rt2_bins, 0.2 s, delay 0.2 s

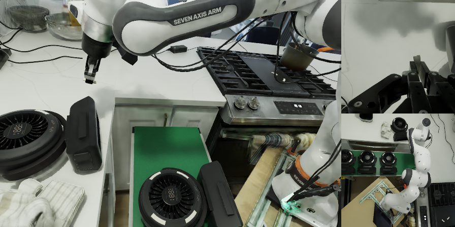R 677 387 162, 34 7 -94, -72 66 -22, 11. Camera 180 637 486, 44 -64 -63, -74 -66 15

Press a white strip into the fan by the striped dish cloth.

0 102 166 129 114 124 159 255
